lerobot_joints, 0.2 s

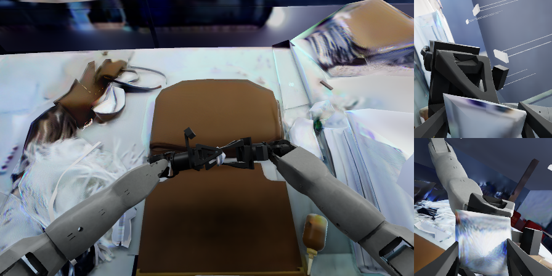R joints -16 -31 42 85 -36 43 69, 448 20 234, -24 95 21, 87 11 49, 44. L joints 13 43 -47 -94 98 34 47, 452 27 240, 10 -96 24, -29 20 93, 65. Torso joints -205. Base. Head 0 58. Camera 154 61 812, 53 1 -85, 1 -100 -1
{"right_j1.pos": -16.4, "right_j2.pos": -30.6, "right_j3.pos": 41.8, "right_j4.pos": 84.6, "right_j5.pos": -35.6, "right_j6.pos": 43.2, "right_j7.pos": 69.3, "right_grip.pos": 49, "left_j1.pos": 12.7, "left_j2.pos": 43.0, "left_j3.pos": -46.8, "left_j4.pos": -94.1, "left_j5.pos": 97.5, "left_j6.pos": 33.6, "left_j7.pos": 47.2, "left_grip.pos": 72, "t1.pos": -204.8, "forward.pos": 0.0, "left.pos": 0.0, "turn_left.pos": 0.0, "pan.pos": 0.0, "tilt.pos": 57.7}

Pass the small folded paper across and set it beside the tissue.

{"right_j1.pos": -16.4, "right_j2.pos": -30.6, "right_j3.pos": 41.1, "right_j4.pos": 84.7, "right_j5.pos": -35.4, "right_j6.pos": 43.1, "right_j7.pos": 69.2, "right_grip.pos": 42, "left_j1.pos": 12.7, "left_j2.pos": 42.9, "left_j3.pos": -46.8, "left_j4.pos": -94.1, "left_j5.pos": 97.5, "left_j6.pos": 33.6, "left_j7.pos": 47.2, "left_grip.pos": 58, "t1.pos": -204.8, "forward.pos": -0.2, "left.pos": 0.0, "turn_left.pos": 0.0, "pan.pos": 0.0, "tilt.pos": 57.7}
